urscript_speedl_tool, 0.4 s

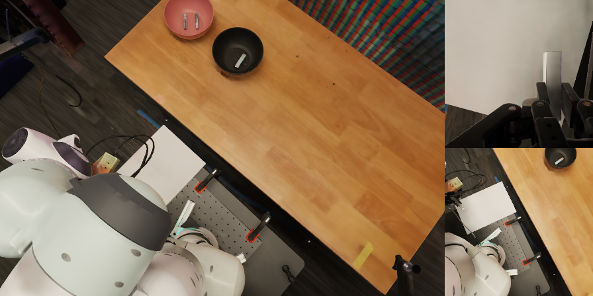R -338 943 74, 25 95 -19, -45 -6 -89, 13. Camera 1006, 0 98 20, 100 0 0

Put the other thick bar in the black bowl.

speedl(in_tool([0.001, 0.001, -0.001, 0.00, 0.00, 0.00]), a=5)
rq_move(255)
